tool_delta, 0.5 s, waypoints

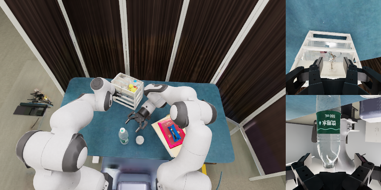R -55 1068 428, -64 13 -76, 76 0 -65, 85. L -170 976 635, 15 91 40, -93 0 36, 42. Camera 1229, 2 84 54, 100 -2 0

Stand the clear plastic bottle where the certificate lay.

R502499499500501500500 L500500500
